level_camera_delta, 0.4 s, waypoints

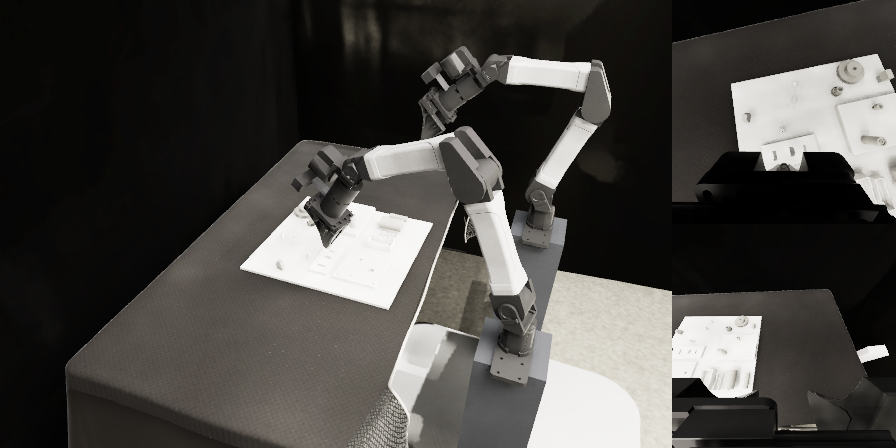R 256 601 1414, -67 68 28, 39 1 92, 74. L -17 745 1094, -42 85 30, 58 0 81, 12. Camera 819, 0 53 85, 100 0 0

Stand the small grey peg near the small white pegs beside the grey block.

R500500500 L464505523506499508490
